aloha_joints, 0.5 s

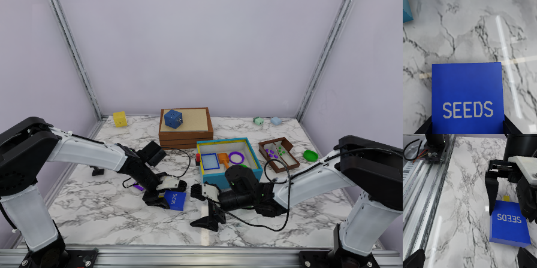R joints 64 99 36 33 -23 -14, 130 13 85, 0 89 -45, 100 1 2, 88. L joints -43 101 51 -22 25 52, 204 109 22, -7 -51 -86, -99 16 -1, 60. Camera -180 1 658, 76 -1 -64, 0 -100 1
[-0.753, 1.755, 0.893, -0.381, 0.435, 0.904, 0.63, 1.119, 1.732, 0.637, 0.583, -0.405, -0.237, 0.93]

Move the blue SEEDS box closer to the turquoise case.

[-0.750, 1.765, 0.894, -0.382, 0.441, 0.907, 0.53, 1.027, 2.018, 0.637, 0.963, -0.350, -0.149, 0.75]
